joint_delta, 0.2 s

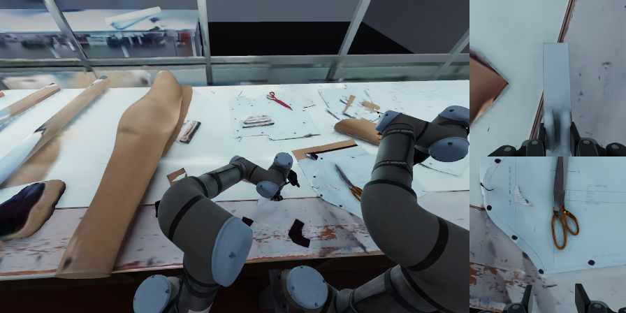R joints -129 -103 -80 -88 90 -51, 372 -721 302, 0 0 -100, 21 -98 0, 45. L joints -128 -117 -97 -56 90 35, 406 -232 69, 0 0 -100, -96 -29 0, 25. Camera -57 -1 961, 64 -4 -77, -6 -100 1

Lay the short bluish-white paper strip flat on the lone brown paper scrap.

L569454571476500752475
